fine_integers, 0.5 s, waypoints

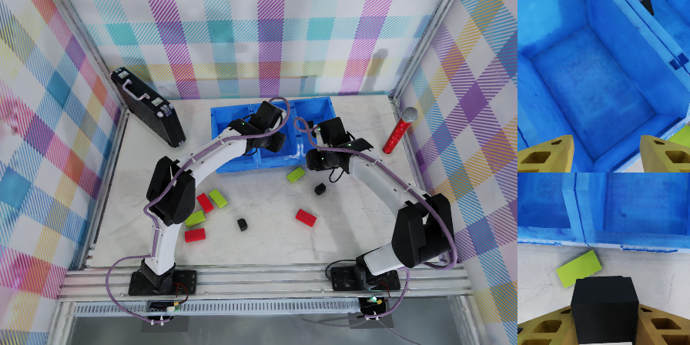R 345 -181 140, 46 16 -87, 19 -98 -8, 31. L 434 -39 148, 54 -30 -79, -48 -88 0, 45. Camera -156 3 957, 49 1 -87, -2 -100 -2
34490,-18054,13950,-29135,-2412,-7334,3095,43355,-3886,14794,27380,-7046,9483,4468

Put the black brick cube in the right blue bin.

50203,-20153,14156,-28774,-1450,-11056,0,34615,-9846,13396,24553,-11731,8742,4476
